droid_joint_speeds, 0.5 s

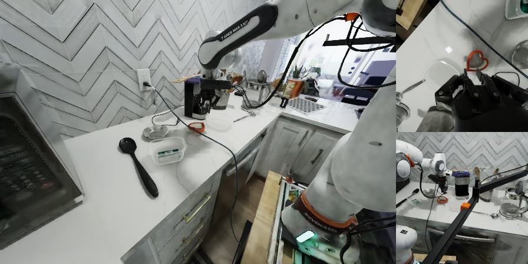R joints -10 2 -5 -115 1 119 31, 552 -139 132, 0 1 -100, 73 68 1, 34. Camera 212 434 409, 47 -71 -53, -81 -58 6

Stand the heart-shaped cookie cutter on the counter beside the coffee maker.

[0.00, 0.00, 0.00, 0.00, 0.00, 0.00, 0.00, 0.61]
